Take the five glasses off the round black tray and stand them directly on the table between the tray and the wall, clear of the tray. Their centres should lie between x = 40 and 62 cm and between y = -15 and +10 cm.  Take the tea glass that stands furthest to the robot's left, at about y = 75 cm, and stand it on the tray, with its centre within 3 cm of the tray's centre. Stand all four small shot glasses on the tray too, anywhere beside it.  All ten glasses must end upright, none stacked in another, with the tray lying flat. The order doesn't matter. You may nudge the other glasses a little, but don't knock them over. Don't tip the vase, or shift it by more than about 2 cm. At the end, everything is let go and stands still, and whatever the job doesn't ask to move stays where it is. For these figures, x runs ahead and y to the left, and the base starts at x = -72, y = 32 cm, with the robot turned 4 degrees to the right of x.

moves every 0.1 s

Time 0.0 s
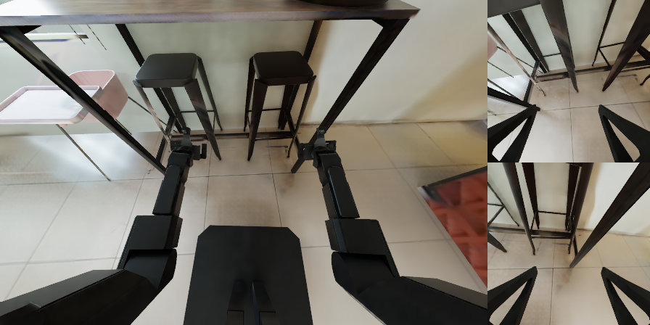C559 R579627350511551585598482498099e582606232 L440631351492554584599516499099e433606234

R500493500e500493500 L500493500e500493500 B500500499
R498486500e499486500 L496485501e499486500
R498480500e499479500 L496478501e499479500
R499473501e500474500 L497472500e499473500
R499469501e500469501 L497468500e498469500
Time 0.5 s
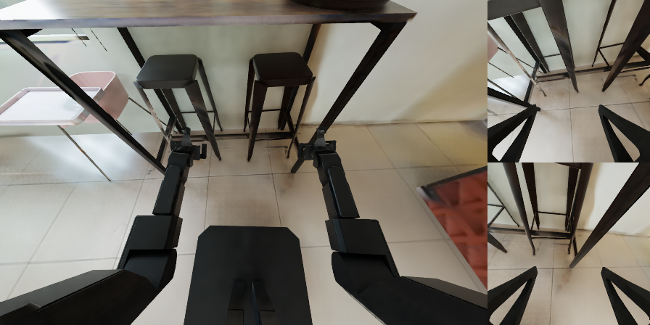C560 R574628351512551585598482497099e576607233 L435631353492554584599516499099e427607236

R499465500e500465500 L497464501e499465500
R499461501e499462500 L498460501e500461500
R499457502e499458500 L499457502e500458500
R499457502e499454500 L499456502e500454500
R499456502e498450500 L498456502e500450500
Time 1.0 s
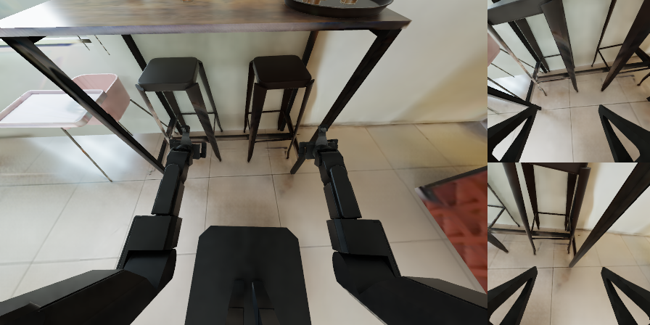C560 R579624352511552584598482498099e583605234 L441627353491555583599516500099e434606236

R498455502e497446500 L497455502e501446500
R498455503e496443500 L497455502e503442499
R498455503e494439500 L498454503e504439499
R499455504e493436499 L498454503e505435500
R498460504e492439499 L498461503e506438499
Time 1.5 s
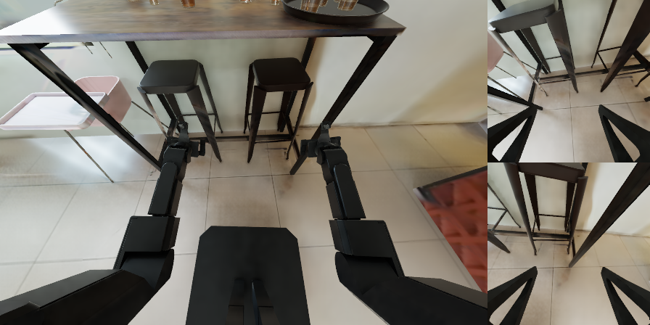C559 R578619349511553584598482498099e583603232 L439621350492555583599516499099e430604234

R498466505e491442499 L497467504e507442499
R498466504e490439499 L498467503e508438499
R498469503e490442499 L497470502e508441499
R498465503e490438499 L498466502e508437499
R498468503e490441499 L497469502e508440499
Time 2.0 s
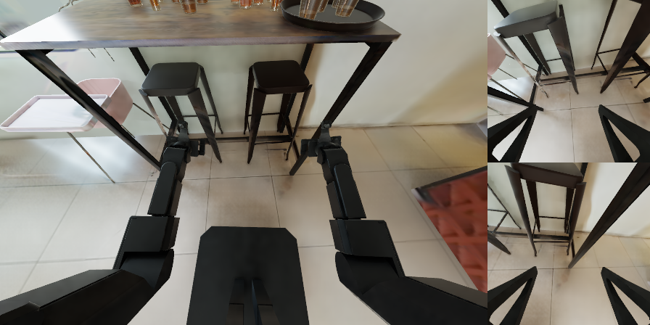C560 R578620349512552584598482497099e583605232 L440622351492554584599516499099e430605235

R498464504e490437499 L498465503e508436499
R498467503e490440499 L497468503e508439499
R498470504e490443499 L498470503e508442499
R498466504e490439499 L497467503e508438499
R498470503e490442499 L497470502e508441499
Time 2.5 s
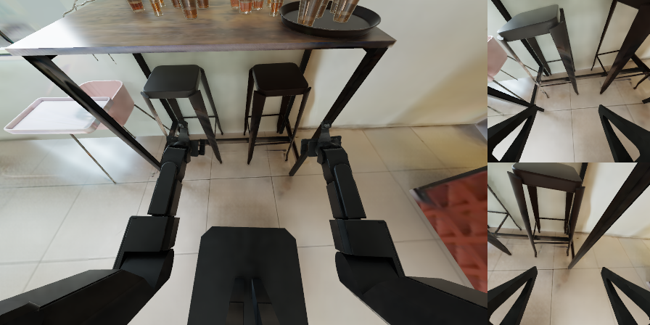C559 R578620352510552585598482499099e585605234 L439623351491554584599516501099e432606234

R498465503e490438499 L497466502e508437499
R498469503e490440499 L497469502e508440499
R498464504e490437499 L497465503e508436499
R498467503e490440499 L497468502e508439499
R498470504e490443499 L497470503e508442499
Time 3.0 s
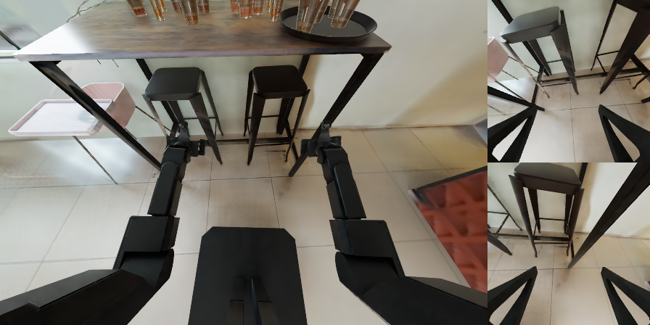C560 R575618345512552585598482497099e580603227 L437621347493554584599516499099e427604230

R498466504e490439499 L497467503e508438499
R498470503e490441499 L497470502e508441499
R498465503e490438499 L497466502e508437499
R498469503e490441499 L497469502e508440499
R498464504e490437499 L497465503e508436499
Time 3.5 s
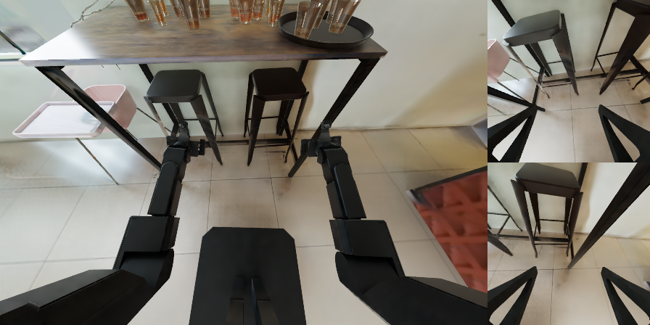C559 R578618351512552584598482498099e583603234 L439621353492555583599516499099e430604236

R498467503e490440499 L497468502e508439499
R498470504e490443499 L497471503e508442499
R498466504e490439499 L497467503e508438499
R498470503e490442499 L497470502e508441499
R498466503e490438499 L497466502e508437499
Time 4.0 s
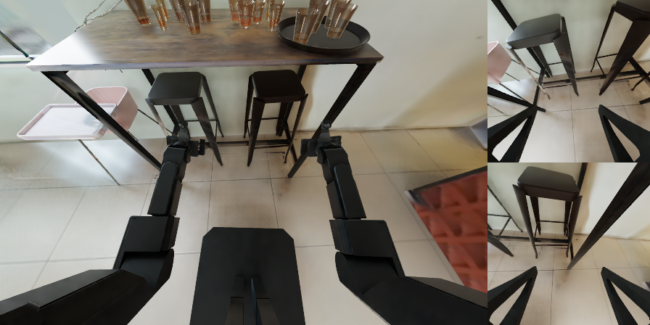C560 R578619347512552585598482497099e582604229 L439622349492554584599516499099e429605232

R498469503e490441499 L497469502e508440499
R498465503e490437499 L498465503e508436499
R498467503e490440499 L497468502e508439499
R498470504e490443499 L498471503e508442499
R498466504e490439499 L497467503e508438499
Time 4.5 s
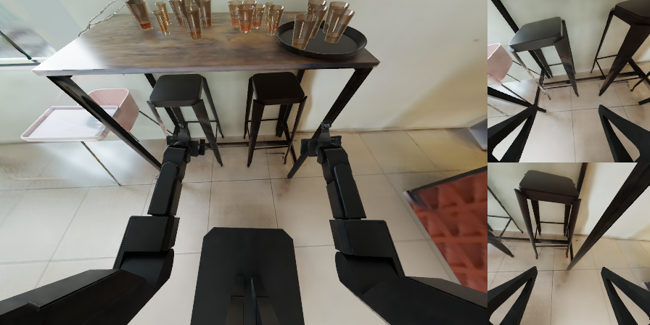C560 R576618352512552585598482497099e581603234 L438621354493554584599516498099e428604237

R499470503e490441499 L497470502e508441499
R498466503e490438499 L497466502e508437499
R499469503e490441499 L497469502e508440499
R499465503e490437499 L497465503e508436499
R499468503e490440499 L497468502e508439499
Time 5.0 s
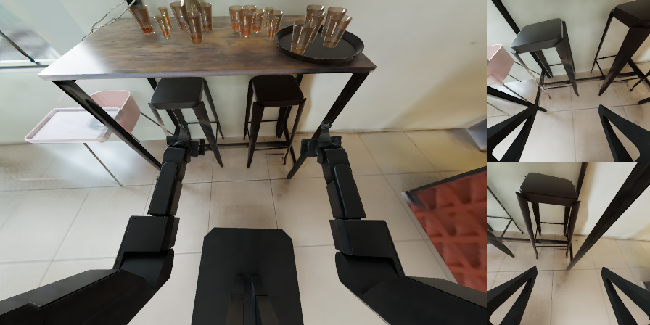C560 R577617349512552584598482497099e582602232 L438620351492555583599516499099e429602234

R498470504e490443499 L497471503e508442499
R499467503e490439499 L497467503e508438499
R498470503e490442499 L497470502e508441499
R499466503e490438499 L497466502e508437499
R499469503e490441499 L497469502e508440499
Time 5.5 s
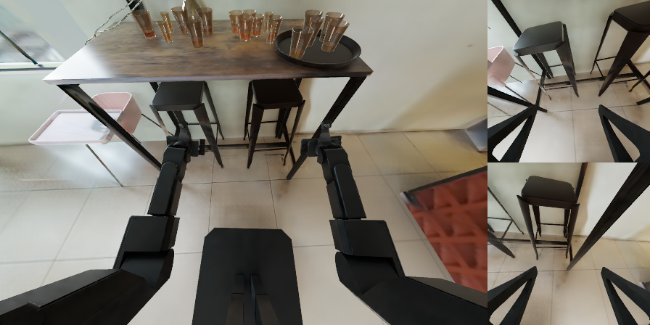C560 R579619350512552585598482497099e584604233 L440622352492554584599516499099e431604235

R499469503e490441499 L497469502e508440498
R499472503e490444499 L497472502e508443498
R499475503e490447499 L497475502e508446499
R499478503e490449499 L497478502e508449499
R499482502e491452499 L497482501e507452499
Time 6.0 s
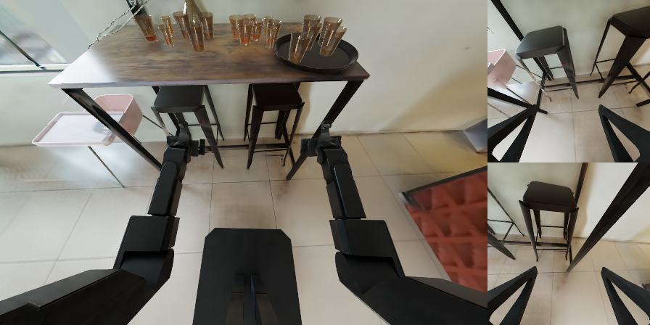C560 R579618348512550586598482497099e583604230 L440621351493553585599516499099e430604234

R499484501e491455499 L496484500e506454499
R498484501e491458499 L496483500e506457499
R498483501e492461499 L497483500e506460499
R500483500e494463499 L498483500e506463499
R501482500e495466499 L499483500e506466499
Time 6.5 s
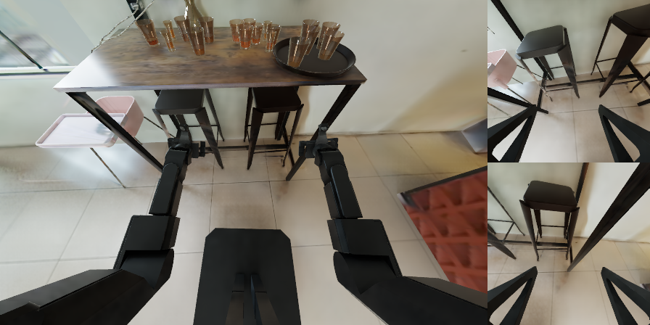C559 R576625354511551585598482498099e581607236 L437628356492553584599517499099e429607238

R501483500e496469499 L500483500e506469499
R500484500e496472499 L501483500e505472499
R499484500e497474499 L500484499e503474499
R500483499e498477499 L499483500e501477499
R500483500e499480499 L500483500e501480500
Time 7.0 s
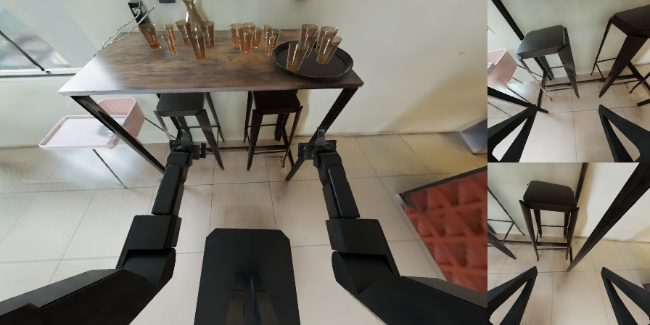C560 R577629349511551585598483498099e580608230 L437631350492554584599516499099e430608233

R500485500e499483499 L500485500e501483500
R500488500e499486499 L500487500e501486500
R500491500e499489499 L500490500e501489500
R500494500 L500493500
R500496500 L501495501
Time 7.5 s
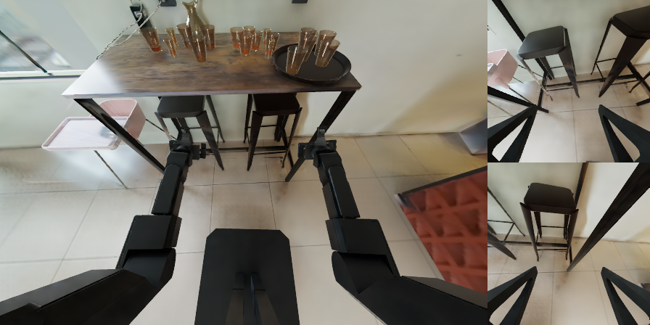C560 R576627347511551585598482498099e580607228 L437631347491554584599516500099e430607230

R500497500 L500496501
R500497500 L501497501
R500497500 L500497501
L500497501
L500498500
L500498500
hold
L500498500
R500498500
R500498500
hold
R500498500
R499493499499499500500 L498494498
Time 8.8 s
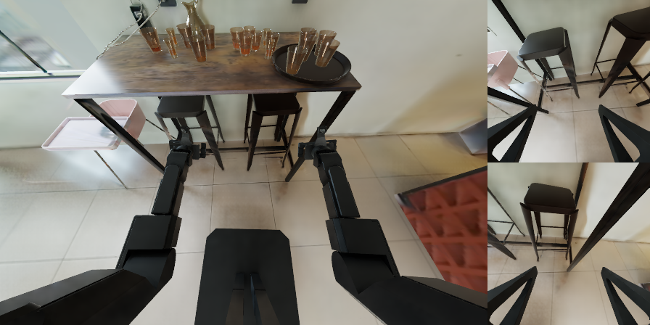C560 R576627346511552585598482498099e580606228 L437630347491554584599516500099e430607230

R497489497498498500500 L497488496498500500500
R494478494498497500500 L493477492496500500500
R493471490497495500500 L490469489496500499500
R490460487496493499500 L484454486496499499500
R489456483494493498500 L480446483494499500500
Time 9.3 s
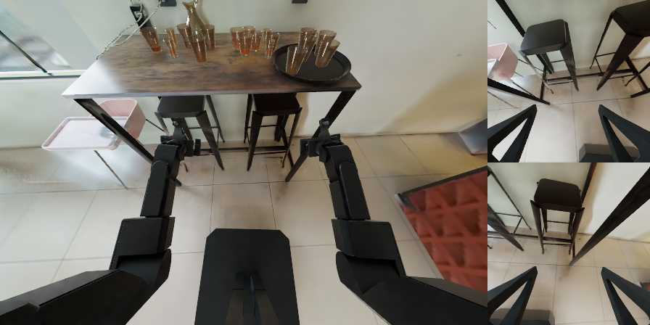C560 R572616342504560580598483507099e583606229 L434619341492564576599514498099e427606229

R485445481494491499500 L481435483495499500500
R482438481494490499500 L480429483495499500500
R483429485496490498500 L480422485497500499500
R481427486496489499500 L478422484496499499500
R481430484495489498500 L478426483495498499500
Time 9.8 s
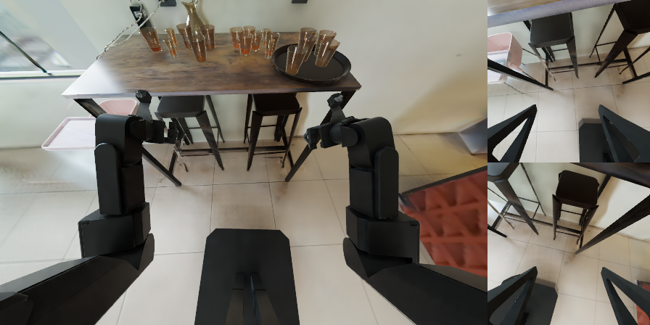C560 R563591330490575566596489526099e592597238 L425589331495576565600507499099e412595236

R482432483495490498500e609407562 L480426484496499499500e355369522
R485434482495489494500 L474431475489502507500e360337516
R489437476492488490500e591346569 L477430470486501503500e400335511
R482437474491487492500e548356559 L473425469488499504500e440355498
R484437473491488493500e523371543 L473428474492498504500
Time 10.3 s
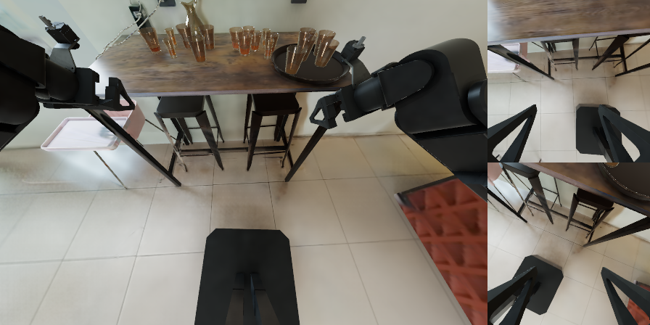C560 R555557323481585549590495544099e629542268 L417552323497586551600504499099e370532245

R487436477493490494500e507389527 L484444479492499498500
R486439480493492495500 L481448482493497499500
R488447483494493496500 L479455484494495500500
R487451486495494497500 L480462486493495498500e501449477
R490461491495496498500e491445499 L481471488494495497500e502460479
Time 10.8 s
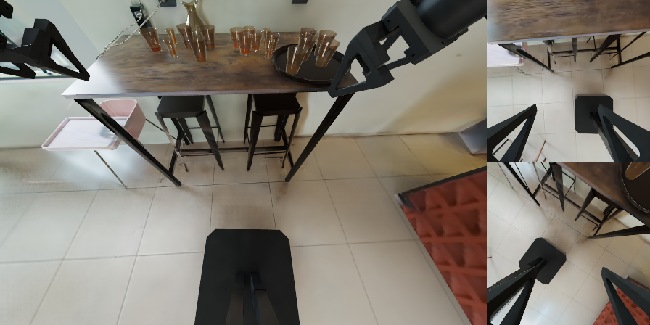C560 R545535308478592532581498559099e627506272 L412535313498591542600503498099e365509235

R492465496496498498500 L481475490495494497500e502468479
R497475501497500499500 L484485493496495497500e502479484
R495482502498500500500 L488494497498496498500
R499491503e497483496 L491502499498496498500
R500493505e498487497 L493504499498497498500
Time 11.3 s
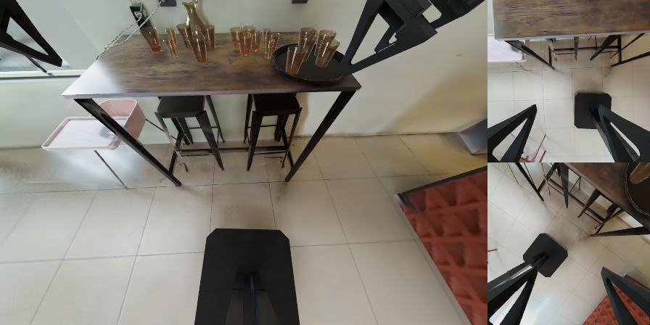C560 R542527305479594527579500561099e625494271 L409530311498592540600502500099e366501231

R502496505 L494503500498498499500
R502498505 L494503500498497498500
R502498505 L494502500499497498500
R502498504 L496501499
R501497503 L497501499
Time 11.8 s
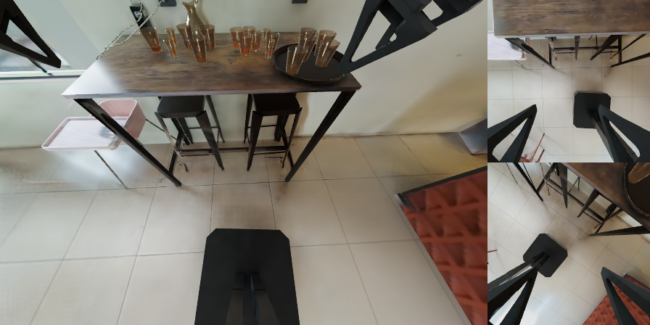C560 R543527306479594527580500561099e625493271 L407530311498592539600501502099e366501230

R501498502
R500498501
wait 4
B505499499
B510498499
B515497499
B518497499
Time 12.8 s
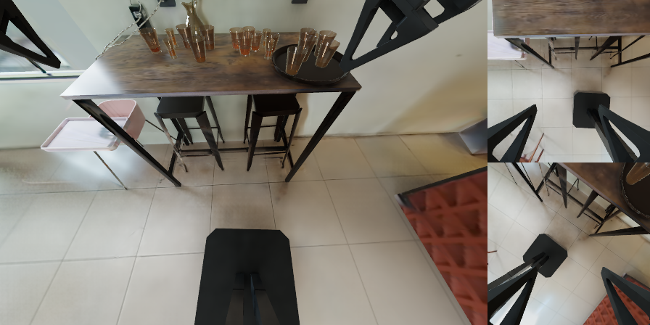C560 R545522310480594528580500560099e627489274 L409527315499592539600501502099e368498234

B520496499
B520496499
B520496498
B520496498
B520496499
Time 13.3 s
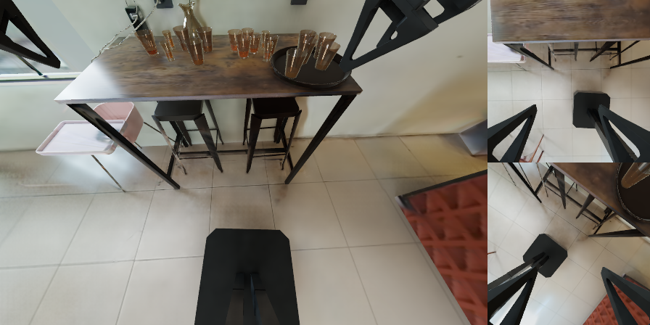C560 R544525310480594528581500559099e626492273 L408530315499592539600501502099e366500235

B520496499
B520495499
B520495498
B520495498
B520496499
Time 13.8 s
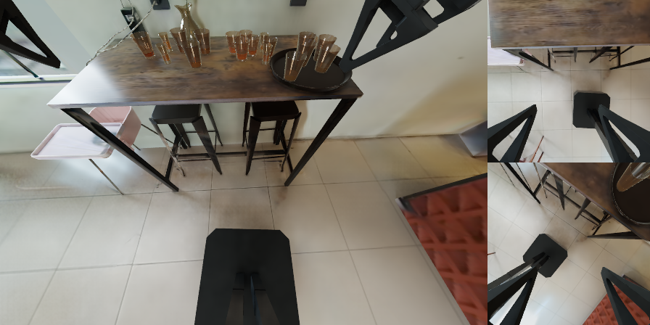C560 R547523309480594528581500559099e629489273 L411527316499592539600501501099e369498236

B520496499
B520496499
B520496499
B520496498
B520496498
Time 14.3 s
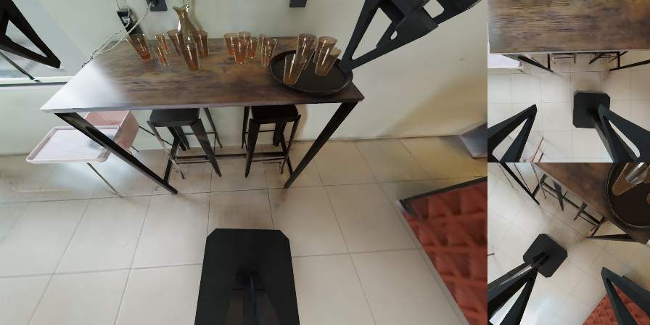C559 R545527306480594528580500559099e627494270 L409532311499592539600501502099e367502231

B520496499
B520496499
B520495499
B520495499
B520495499
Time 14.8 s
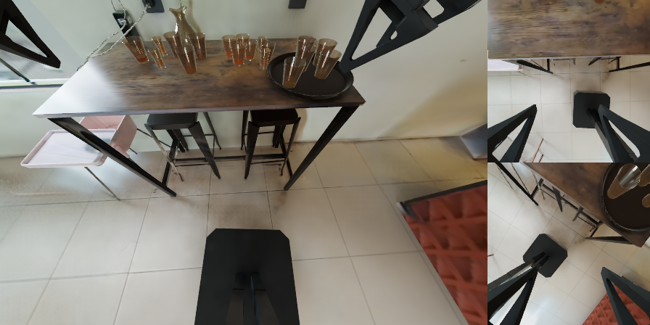C560 R544524310480594528580500560099e626491274 L408529315499592539600501502099e366500235

B520496499
B520496498
B521496498
B521496499
B521496499
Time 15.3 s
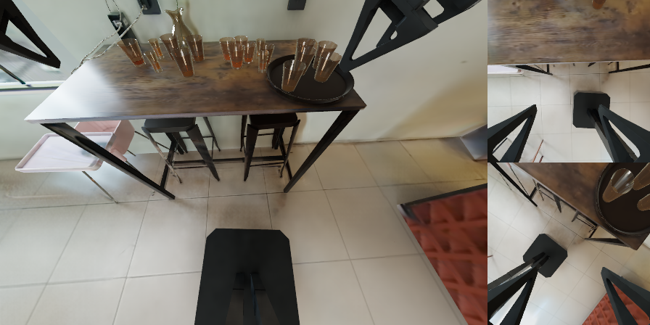C560 R545523310480594528580500560099e627490274 L409528316499592539600501502099e367499235

B520496499
B520495499
B520495498
B520495498
B520496498
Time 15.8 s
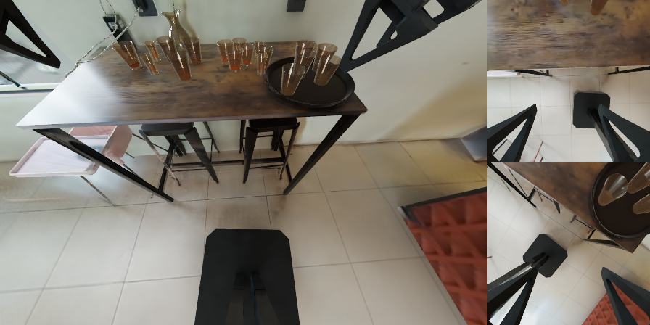C560 R543526306480594528580500559099e625493270 L408530312499592539600501502099e365501232

B520496499
B520496499
B520496499
B520496499
B520496499
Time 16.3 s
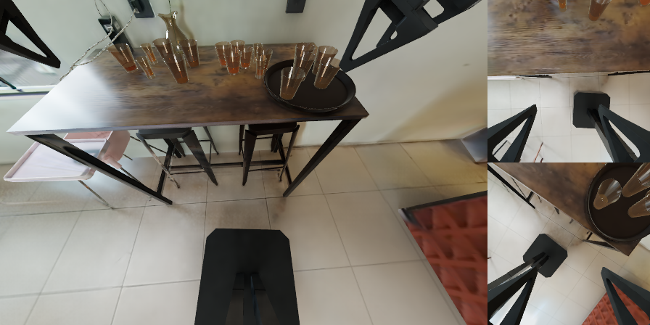C560 R544527311480594528580500559099e626494275 L408531317499592539600501502099e366502236

B520496498
B520496498
B520495498
B520495499
B520495499
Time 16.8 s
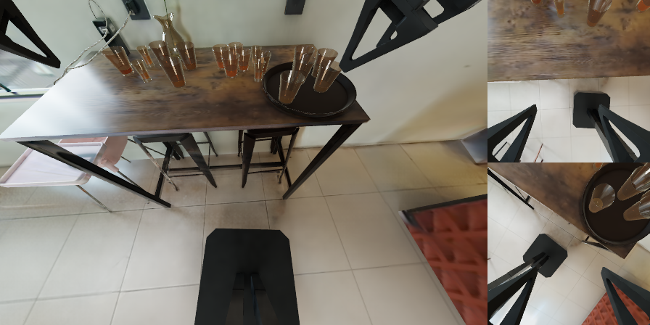C560 R546527313480594528580500560099e627493276 L410531318499592539600501502099e368502238

B520496499
B520496499
B520496499
B520496499
B520496498
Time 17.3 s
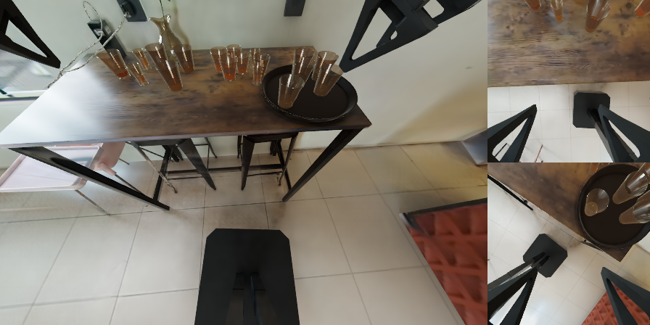C559 R545525310480594528581500559099e627491274 L410529317499592539600501501099e367500236

B521496498
B521496499
B521495499
B520495499
B520495499
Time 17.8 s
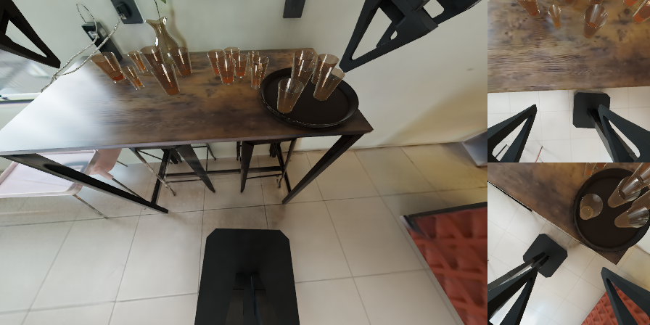C560 R544526310480594528580500560099e626493274 L409531316499592539600501502099e367501236

B520496499
B520496498
B520496498
B520496498
B520496499
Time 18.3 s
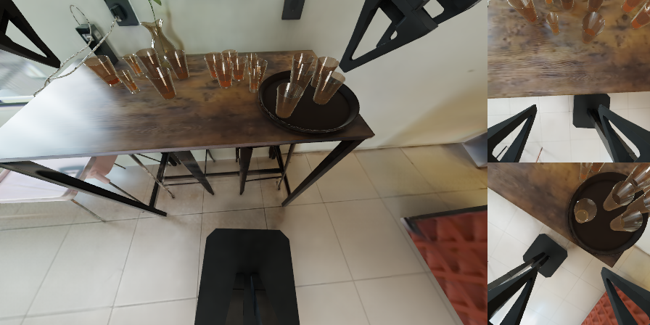C559 R544525310479594528580500560099e626491275 L408529314498592539600501503099e367500233

B520496499
B520496499
B520495499
B520495499
B520495499
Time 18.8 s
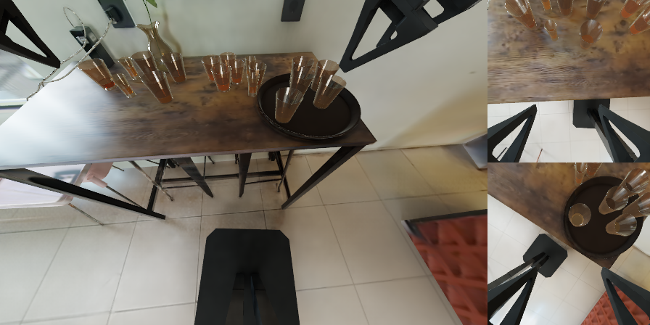C559 R546525310480594528580500560099e628492274 L410530316499592539600501502099e368501235

B520496498
B520496498
B520496499
B520496499
B520496499
